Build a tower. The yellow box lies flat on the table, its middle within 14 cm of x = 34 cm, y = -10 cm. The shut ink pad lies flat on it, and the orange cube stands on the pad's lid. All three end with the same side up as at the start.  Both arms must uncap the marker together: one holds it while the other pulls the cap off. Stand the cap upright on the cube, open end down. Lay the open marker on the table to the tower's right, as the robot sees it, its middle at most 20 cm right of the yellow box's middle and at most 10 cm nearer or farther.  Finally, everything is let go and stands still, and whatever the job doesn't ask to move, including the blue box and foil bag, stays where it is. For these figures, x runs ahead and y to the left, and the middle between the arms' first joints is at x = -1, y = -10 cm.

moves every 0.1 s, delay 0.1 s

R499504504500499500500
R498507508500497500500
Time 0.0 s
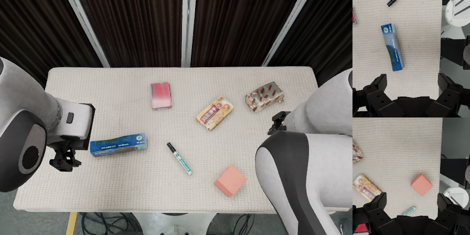C568 R561644284501600503496503400085e557561165 L438644288502600500496500400085e431561169

R494525528500491500500
R489543546499484500500
R483566568497477500500
R479583582494473500500
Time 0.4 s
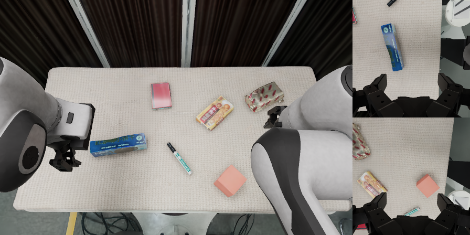C568 R559652296501600507511507401085e557557180 L438644288502600500496500400085e431561169

R478592592493470500500
R479594599493470499500
R481594602493470499500
R481593602494470499500
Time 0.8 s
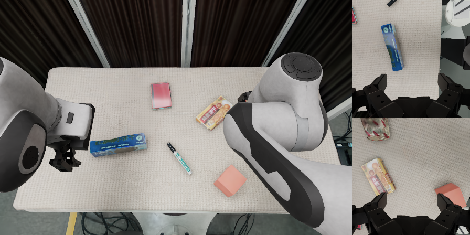C568 R553674318500600504538504407085e558555211 L438644288502600500496500400085e431561169

R483588595495472500500
R483584588496474500500
R486572569498480500500
R489561553499485500500
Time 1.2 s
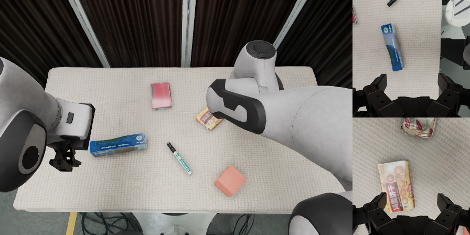C568 R548700344500600500562500421085e555567246 L438644288502600500496500400085e431561169

R493542533499490500500
R497527519499494500500
R499513511500496499500
R500505506
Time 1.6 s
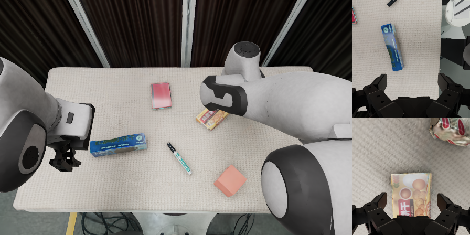C568 R546708350499600499566500425085e555574256 L438644288502600500496500400085e431561169

R501503504
R501504503
R501504502
R501504502
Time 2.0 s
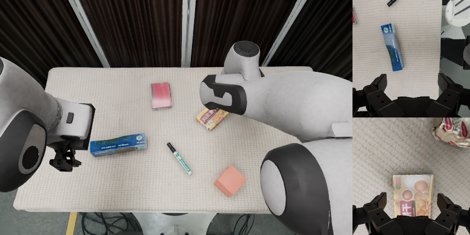C568 R546708350499600500566500425085e555575257 L438644288502600500496500400085e431561169

R501504502
R501504502
R501504502
R500504502
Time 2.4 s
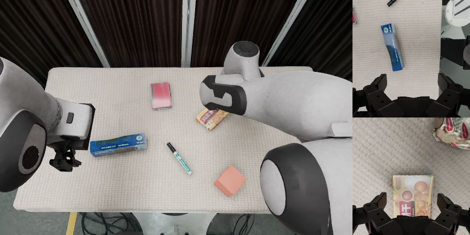C568 R547709350500600500567500426085e555575257 L438644288502600500496500400085e431561169

R500502502
hold
hold
hold
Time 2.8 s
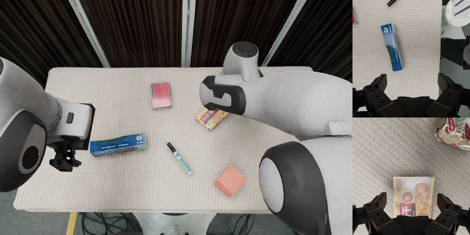C568 R547709351500600500567500426085e555576258 L438644288502600500496500400085e431561169

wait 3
R499504499
R498509499
R498517499
R498524499
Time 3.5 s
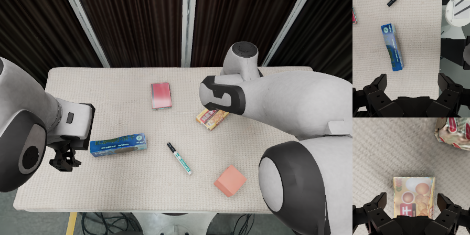C568 R546711351500600500568500426085e555577259 L438644288502600500496500400085e431561169

R499522500
R500517500
R501508501
R502502501
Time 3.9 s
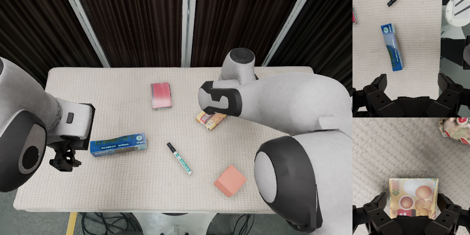C568 R546717350500600499568499426085e554579261 L438644288502600500496500400085e431561169

R503501499
R505503497
R505504496
R505504496
R505504496
R505502496
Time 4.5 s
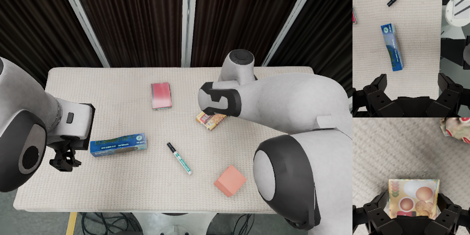C568 R546717350500600499568499426085e554579261 L438644288502600500496500400085e431561169

R505502496
R505501497
R505501497
R505501496
R504501496
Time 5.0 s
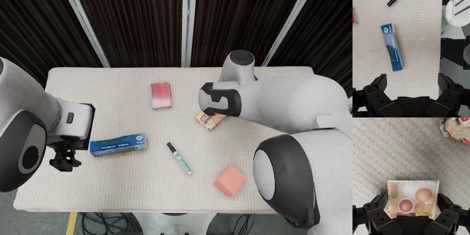C568 R547718350500600500567500426085e554579261 L438644288502600500496500400085e431561169

R502500497
R501499498
R500498499
R499497499
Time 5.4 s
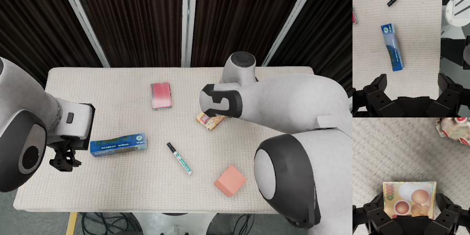C568 R548718349500600500567500426085e555579261 L438644288502600500496500400085e431561169

R499497499
R499497499
R499497499
R499497499
R499497499
R499498499
R499498499
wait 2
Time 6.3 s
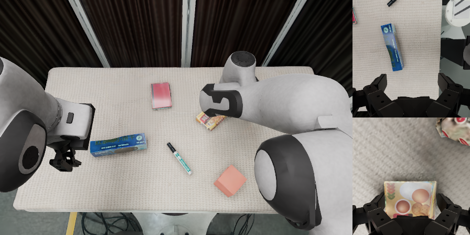C568 R548718350500600500567500426085e555579261 L438644288502600500496500400085e431561169

hold
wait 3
R501500500500501500460
R501500500500501500460
R501501500500501500460
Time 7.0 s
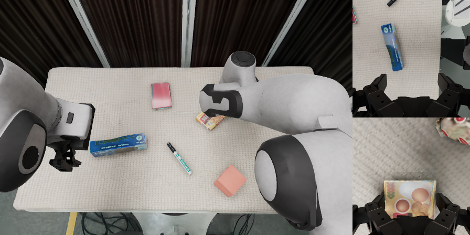C568 R548717349500600500567500426071e555579261 L438644288502600500496500400085e431561169

R500500500500501501460
R499501500500501501460
R499501501500501501460
R496496500500499500490
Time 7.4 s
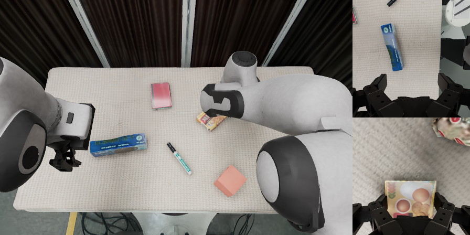C568 R548717349500600500567499426071e555578260 L438644288502600500496500400085e431561169

R492492497
R477474484500493500490
R464457471500488500490
R447443454500481500490
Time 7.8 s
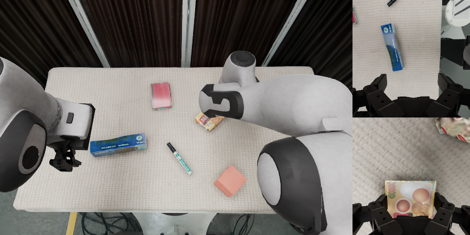C568 R544714347500600500570500429071e554575256 L438644288502600500496500400085e431561169

R437435442500477500490
R432446434500475499490
R432461431500474499490
R434480432500474499490
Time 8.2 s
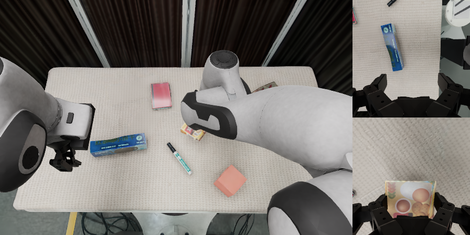C568 R522697331499600500585501447071e551565243 L438644288502600500496500400085e431561169

R436493434500474499490
R437499438500474500490
R436500442501474500490
R435499446501474501490
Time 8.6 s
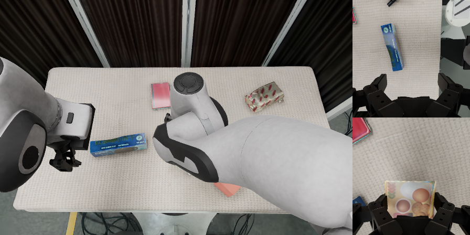C568 R499696307501600498597499474071e546559231 L438644288502600500496500400085e431561169

R435497448502474501490
R442496455502477501490
R449496462502480501490
R465496475502486501490
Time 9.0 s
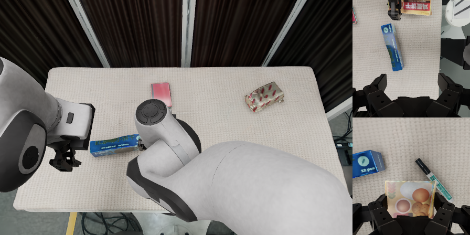C568 R483696293501600498600499495071e543558227 L438644288502600500496500400085e431561169

R477497487501490502490
R488500497501494502490
R494504503501497502490
R496519504
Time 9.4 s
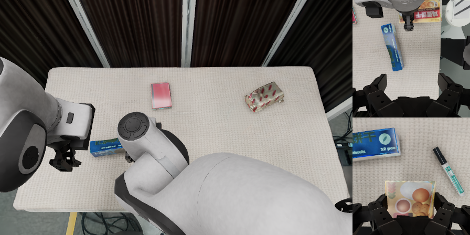C568 R478696289501600499600499502071e541559227 L438644288502600500496500400085e431561169

R496533504
R495545504
R493553504
R490546504
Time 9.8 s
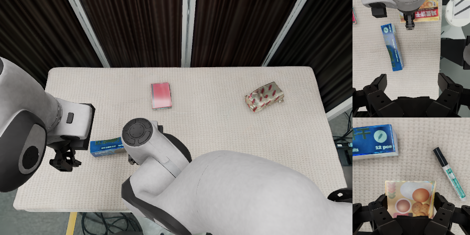C568 R480706288501600500600499505071e539561232 L438644288502600500496500400085e431561169

R489536505
R488522507
R488511509
R487505511
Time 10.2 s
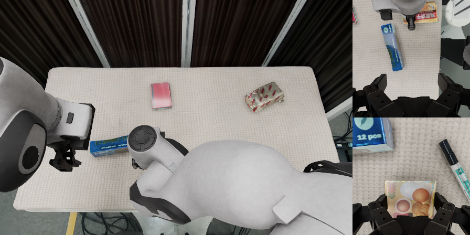C568 R480712287501600499600499505071e538564237 L438644288502600500496500400085e431561169

R488504511
R488504510
R489504510
R490505508
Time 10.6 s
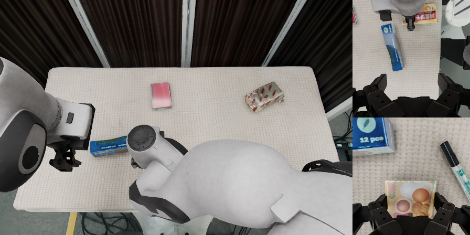C568 R478711289500600500600500504071e537564238 L438644288502600500496500400085e431561169

R492506506
R496506503
R499504501
hold
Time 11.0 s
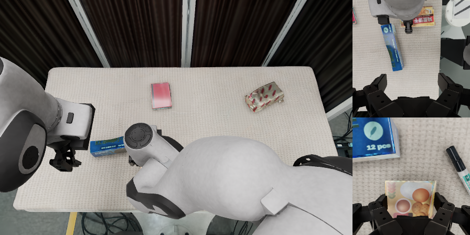C568 R477713290500600499600500503071e536565239 L438644288502600500496500400085e431561169

R501498500
R501496500
R501496500
R501496499
R501497499
R502497499
R502497499
R502497499
R501499499
R500502500
R500506499
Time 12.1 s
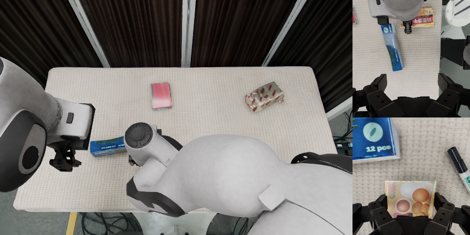C568 R477713290500600500600500504071e535566240 L438644288502600500496500400085e431561169

R500510499
R500511499
R500511499
R500511499
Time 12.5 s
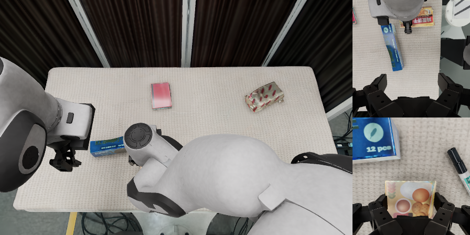C568 R477714290500600500600500504071e535566240 L438644288502600500496500400085e431561169

R499511498
R499510498
R499509498
R499506499500500500514
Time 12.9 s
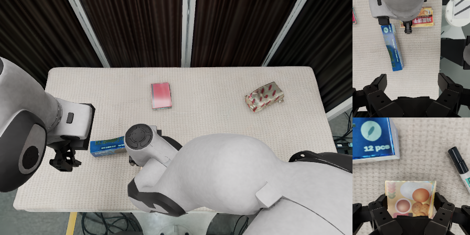C568 R477715290500600500600500503071e535567241 L438644288502600500496500400085e431561169

R499502501500500500514
R499499502500500500514
R499497502500500500507
R499493502
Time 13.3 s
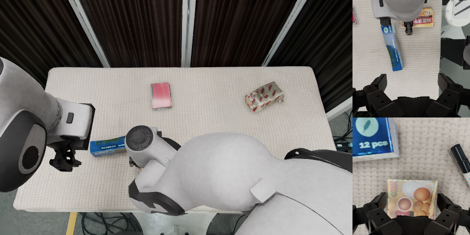C568 R477716290500600500600500503085e534567241 L438644288502600500496500400085e431561169

R500490501
R505472500500501499500 L502500503500498500500
R510455497500502499500 L504500507499495500500
R531436492499509499500 L515505525498483498500
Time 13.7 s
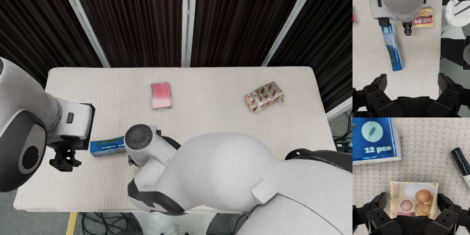C568 R476712291499600501600501501085e537564236 L438644288502600500499500400085e432560172

R551423486499515499500 L525510542497472497500
R577429478499521499500 L537531563495461495500
R596440471500525499500 L544550577492453494500
R605461465500527499500 L547571586490449493500
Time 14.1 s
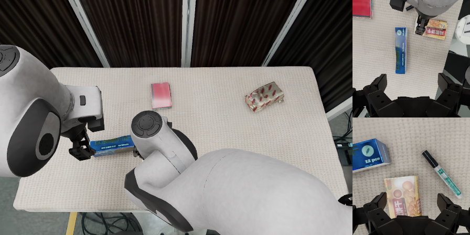C568 R489694291500600500599500483085e544557222 L447647300505600503532501405085e434557184

R607479463500528500500 L548584590489446492500
R605491463499529500500 L548590592489446491500
R602496464499529501500 L548590592489445491500
R595498467499529501500 L549588591490445491500
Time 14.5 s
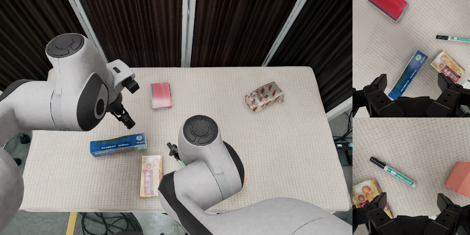C568 R523690283501600500588499452085e553553199 L463675327511599499581491442085e437557223

R589497468499529501500 L549585591492445491500
R572497471500525501500 L548581585493449492500
R558498474500520501500 L546578578494453492500
R537509479500513501500 L537567561495464494500
